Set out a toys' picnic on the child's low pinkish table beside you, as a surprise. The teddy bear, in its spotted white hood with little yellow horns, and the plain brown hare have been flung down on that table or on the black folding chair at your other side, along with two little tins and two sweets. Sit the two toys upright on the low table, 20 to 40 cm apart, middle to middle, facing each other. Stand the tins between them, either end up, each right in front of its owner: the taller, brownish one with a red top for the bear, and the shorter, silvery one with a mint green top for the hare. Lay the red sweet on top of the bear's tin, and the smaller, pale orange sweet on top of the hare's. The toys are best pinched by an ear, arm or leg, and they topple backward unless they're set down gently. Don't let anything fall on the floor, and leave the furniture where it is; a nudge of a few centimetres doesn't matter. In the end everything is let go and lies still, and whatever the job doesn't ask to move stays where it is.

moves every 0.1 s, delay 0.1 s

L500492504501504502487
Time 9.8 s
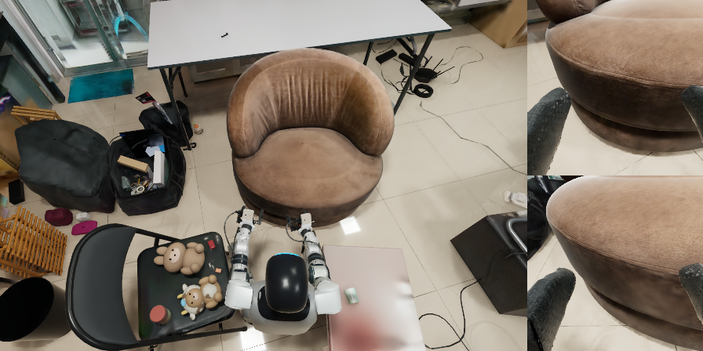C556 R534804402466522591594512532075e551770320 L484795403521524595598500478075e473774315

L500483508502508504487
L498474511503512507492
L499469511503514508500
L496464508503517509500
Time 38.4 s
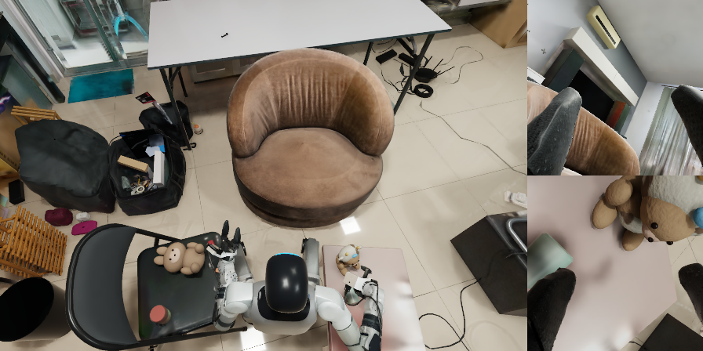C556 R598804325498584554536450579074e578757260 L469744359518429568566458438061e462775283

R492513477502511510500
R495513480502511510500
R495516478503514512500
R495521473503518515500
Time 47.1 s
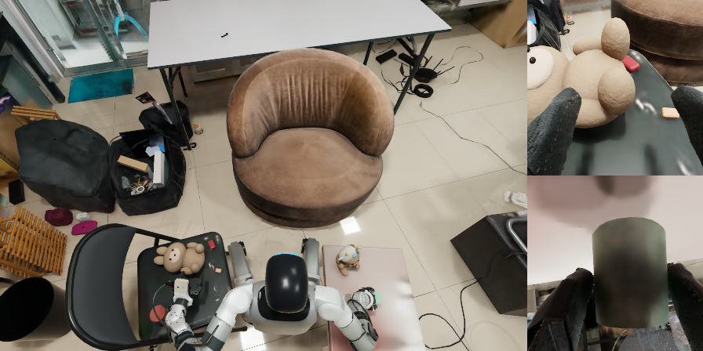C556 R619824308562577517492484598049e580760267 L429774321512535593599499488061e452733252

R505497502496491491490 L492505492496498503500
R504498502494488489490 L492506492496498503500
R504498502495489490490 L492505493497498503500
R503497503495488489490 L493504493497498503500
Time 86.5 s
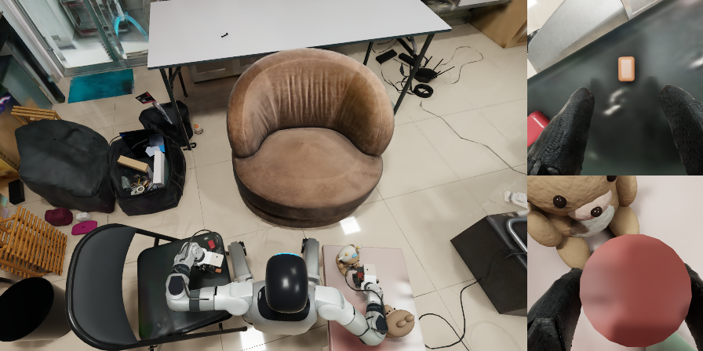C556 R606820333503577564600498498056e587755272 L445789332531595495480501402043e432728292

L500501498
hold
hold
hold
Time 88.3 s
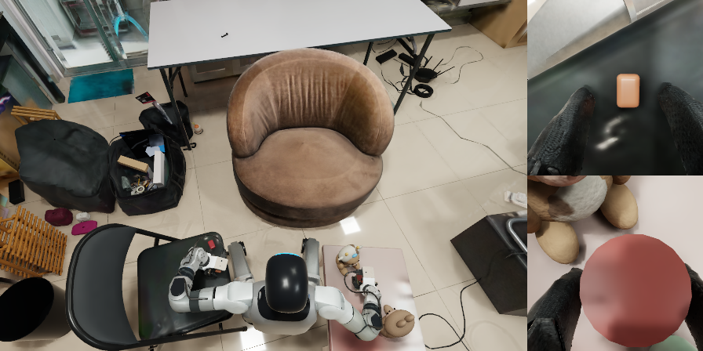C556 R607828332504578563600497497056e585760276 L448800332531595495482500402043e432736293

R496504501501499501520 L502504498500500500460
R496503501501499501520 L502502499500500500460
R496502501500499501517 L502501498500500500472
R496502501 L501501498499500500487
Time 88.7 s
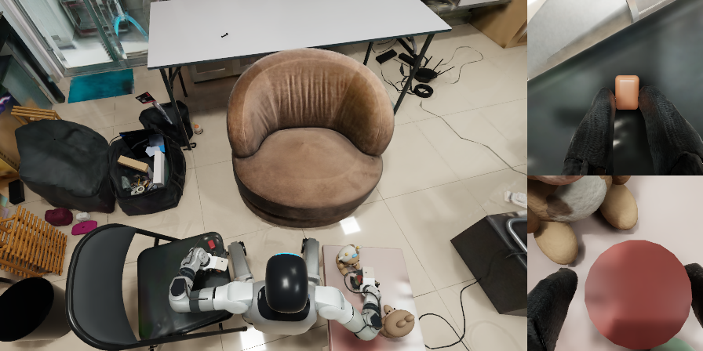C556 R607828332504577564600497498073e584761276 L448801332531595495482501402014e432737293

R495502501 L502501498499500499487
R496502501 L501501498499500499487
R497501500 L501501499
hold
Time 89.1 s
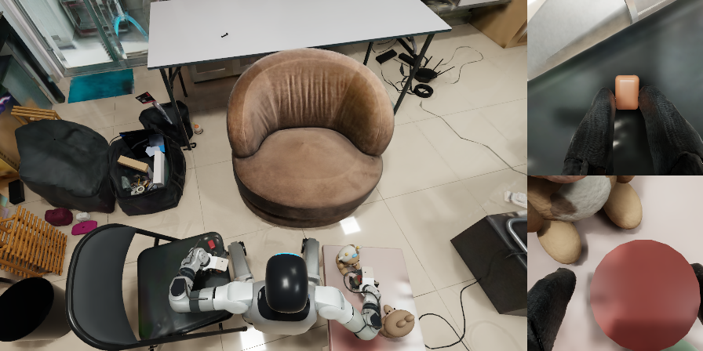C556 R606829332503578563600497498074e584761276 L448801332531595495482501402014e432737293

hold
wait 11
R501494495 L500491499
R502488490 L500481500
R502479487 L509475505500498495490
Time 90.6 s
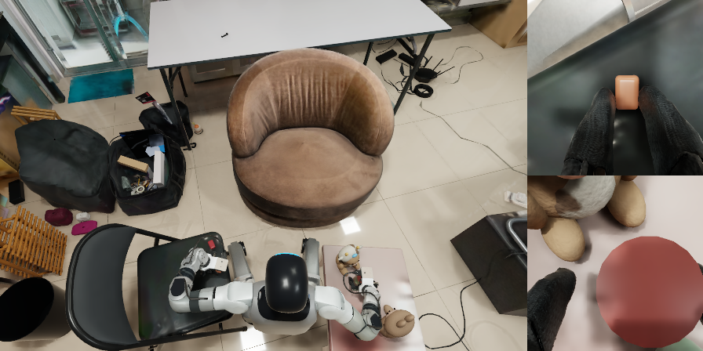C556 R605828330502578562600498499074e584760275 L448800330530595493482499402015e432736293

R502472488 L519475513502496490490
R497468496506496497500 L528481513501494485490
R493466504510491494500 L531484512499494483490
R487466512514487492476 L536486512498495481490
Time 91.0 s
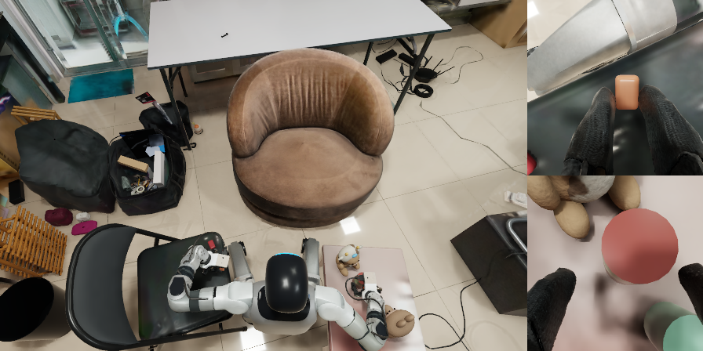C556 R605821324502578563600496501074e585754267 L454794332541591494487499401015e432734293

R485468515515484491476 L538487508495496480490
R481469515515483491486 L539487507494496479490
R478470514515483491500 L538486507494496479490
R474470514515483492500 L537486508495496479490
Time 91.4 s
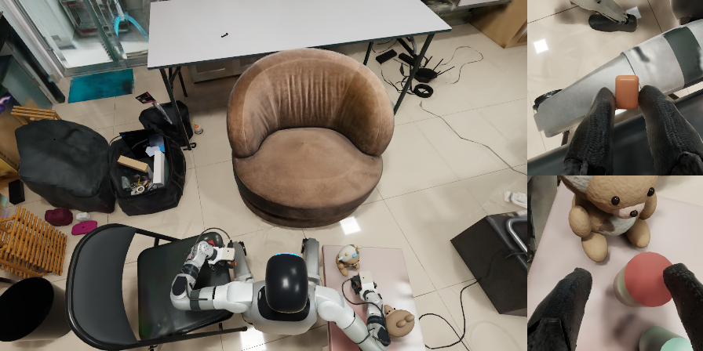C556 R599811328497567574598486517051e584750263 L467790336562578492492497400015e433740295

R473471515516483493500 L536485509495496479490
R471472515516482494500 L535485511495496480490e504511512
R470473514515482494500 L533484512495496480490e504510513
R469474513514482494500 L532485512494495481490
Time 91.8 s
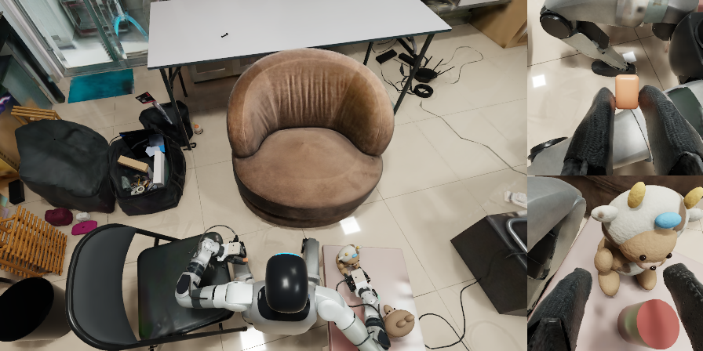C556 R590802333486555583591474533051e584748261 L480786338579561491495492400015e434746298

R468476512514483494500 L532485512494494481490
R468477512514483494500 L530485513495495482490
R467478512514482494500 L529485513495496483490
R466479511514482494500 L527485513496496483490
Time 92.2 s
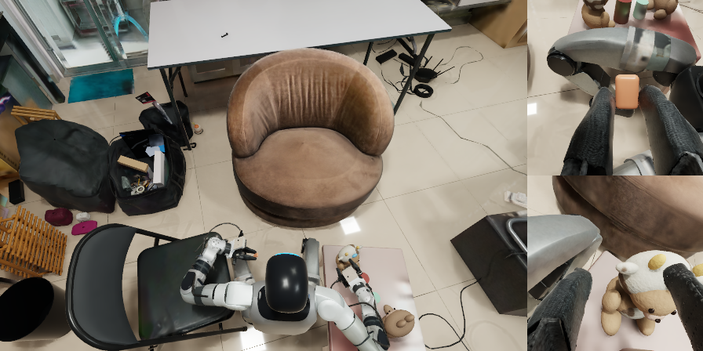C556 R580795337472543586580461545051e583749261 L491782342591541492498485401015e437751302

R466480510514482494500 L526485512496496483490
R466481508514482494500 L525485511496496484490
R466482507514482494500 L524485511497497484490
R467482506514482495500 L522486510497497485490
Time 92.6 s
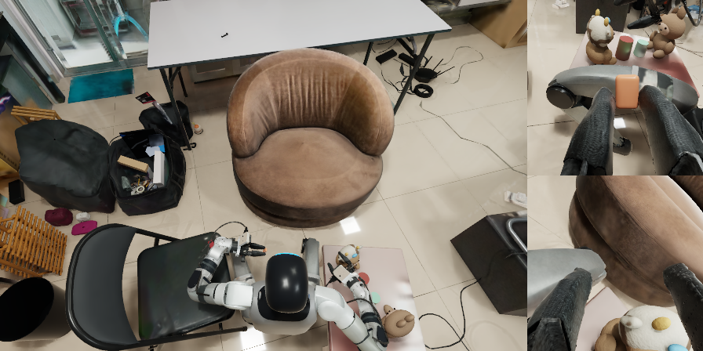C556 R569788341457533584566447554051e584751263 L500778345597523495500479402015e441758305

R467482506514483495500 L521486510498497485490
R466482505515483496500 L520485509498498486490
R466483503515482496500 L519485509498498486490
R466483502515482496500 L518485508498498487490
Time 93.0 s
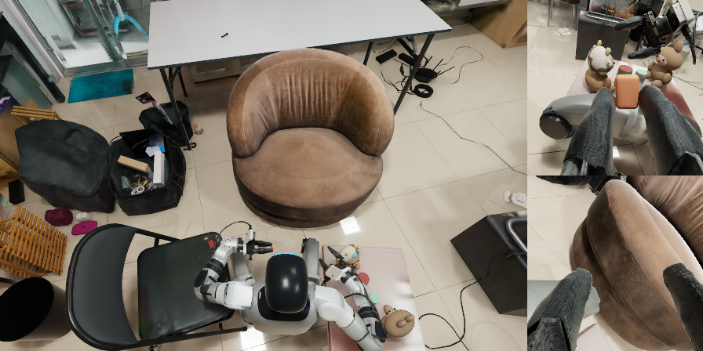C556 R558782344442522579550434556051e584754267 L507775348600506497499474403015e446763307

R467485502514483496500 L517486508498497487490
R468486501514484496500 L515486507499498488490
R468485501514483496500 L514486507499498489490
R468485500515483496500 L512487506500498490490
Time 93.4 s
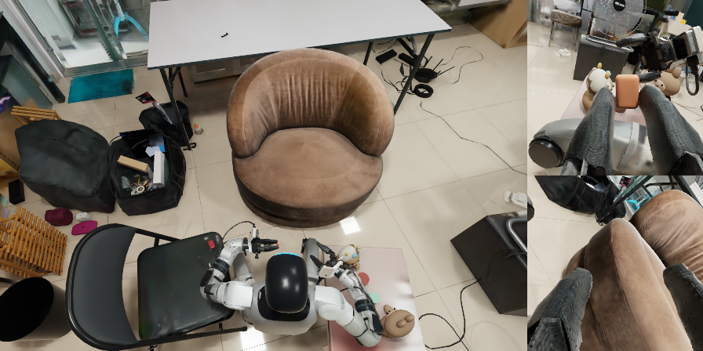C556 R547777346429513569535422552051e585758272 L513773350600493501499469405015e450766308

R469485500515483496500 L512487505500498490490
R480491499510489498500 L508489504501499493490
R483493499508491497500 L506490503500500494490
R484493499508492498500 L506491503501500495490
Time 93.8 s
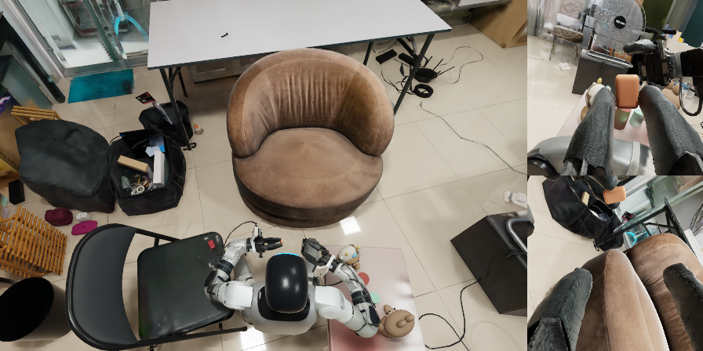C556 R539773347419508558523413544051e585761279 L516771351599485504499467406015e453769308

R482490500510491498500 L507490502501500495490
R487492499507493499500 L505491501501500496490
R489494500506494499500 L503492501501500497490
R490495500505495499500 L503492500502500497490
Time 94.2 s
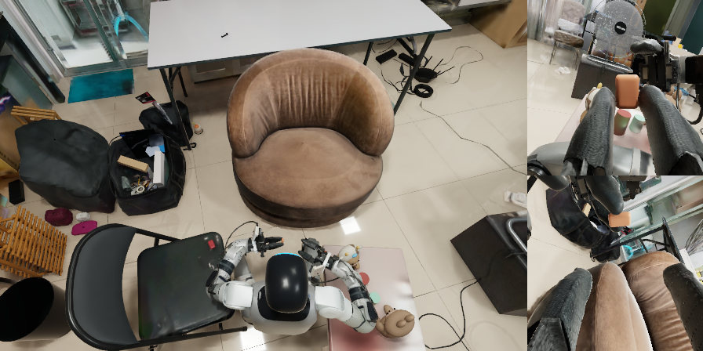C556 R534771347414506551516409538051e584763282 L518770352598482505499466406015e454769308

R490494500505494499500 L503492500502500497490
R491494500505495499500 L503492500502501497490
R491494500505495499500 L504492500502501497490
R491495500505495499500 L503493500501501497490
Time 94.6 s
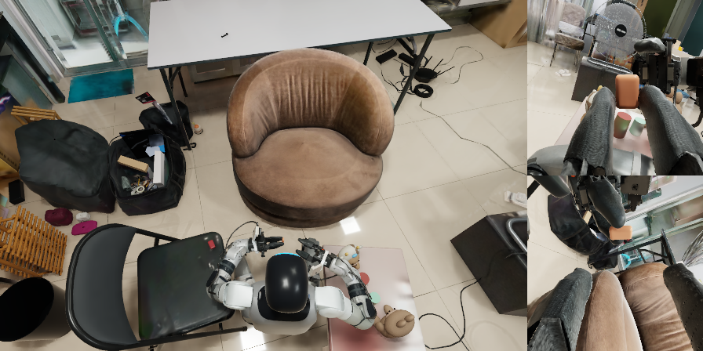C556 R531769348412505546512407533051e584764285 L518769352598480505498466406015e455770308

R493495500504496499500 L502496500
R495496500503497500500 L501497500
R498497500 L501497500
R498497500 L501497500
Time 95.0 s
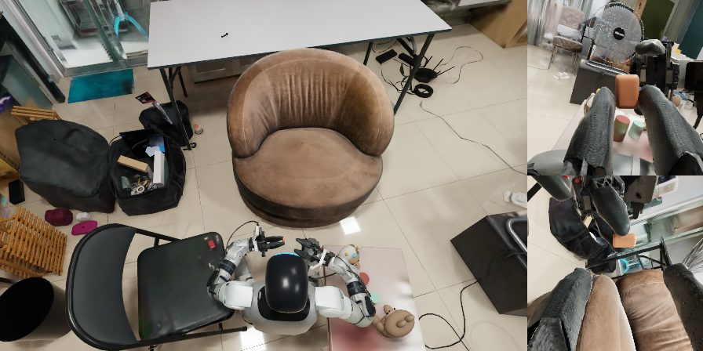C556 R529769348410505543509405530051e584764286 L518769352598479505498466406015e455770308

R499497501 L501497500
R498497501
R499497500
R499498500
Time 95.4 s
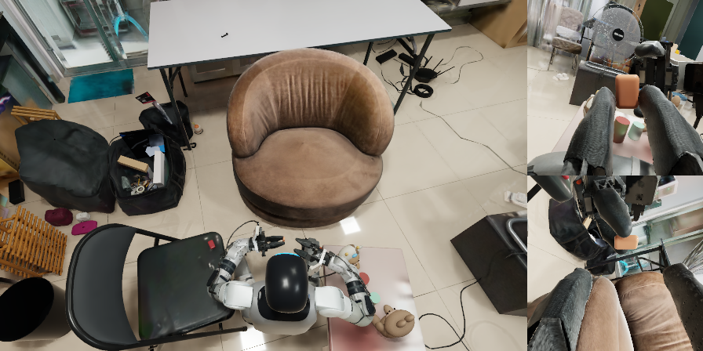C556 R529768348410505543509405530051e583765287 L519768352597478505497467406015e455770309

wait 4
R490499503
R481498506
R480500506499500499500
R483504505499500497500
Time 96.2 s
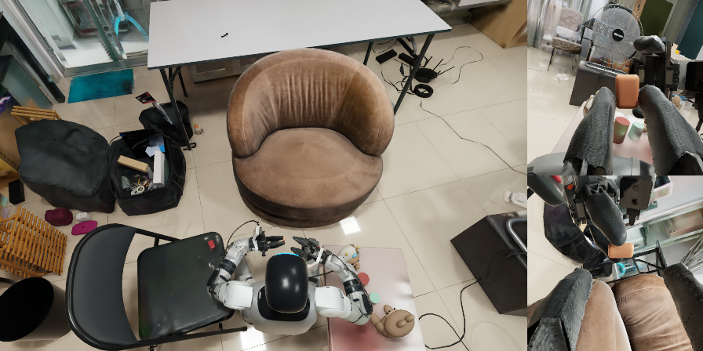C556 R525767349410502543512405529051e582766289 L519768352597478505497467406015e455770309

R485504504
R486503504
R488503503
R491503503
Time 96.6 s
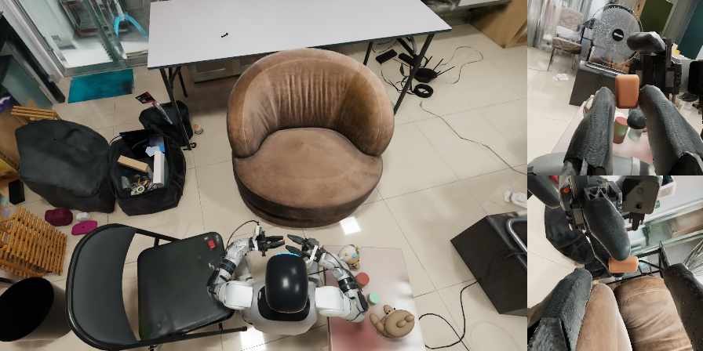C556 R520767351410503543511405530051e580768291 L519768352597478505497467406015e455770309

R492503503
R492503503
R491503503
R492503502
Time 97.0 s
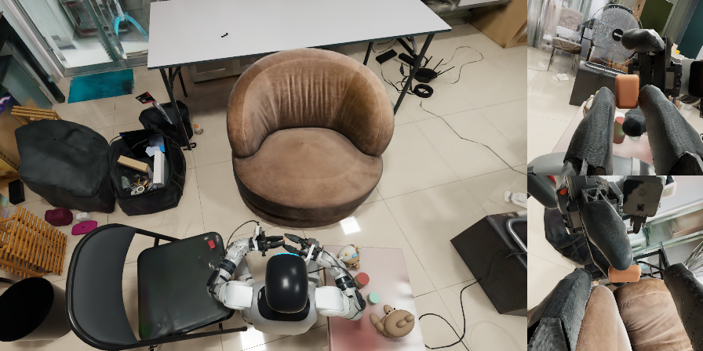C556 R518767352409503542511405530051e578770292 L519768352597478505497467406015e455770309

R495503501500501498460
R497502500500500498460
R499501500500500499463
R499501500500500499479
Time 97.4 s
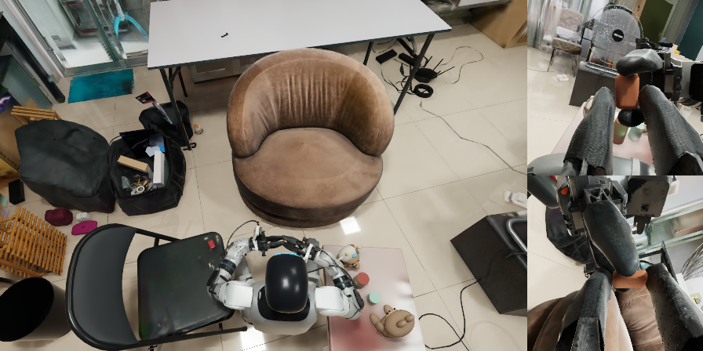C556 R516768353410505543510405530023e577770293 L519768353597478505497467406015e455770309

R499501500500500499479
R499500500500500499479
hold
hold
